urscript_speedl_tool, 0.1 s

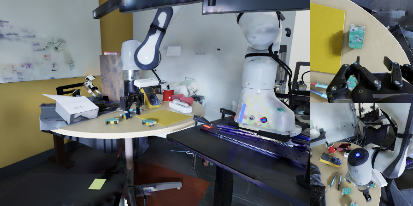R -106 254 896, 0 100 0, -59 0 -81, 70. Camera 304, 0 21 98, 100 1 0

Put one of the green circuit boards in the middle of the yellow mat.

speedl(in_tool([0.063, -0.061, -0.012, -0.03, -0.04, 0.15]), a=5)
rq_move(52)
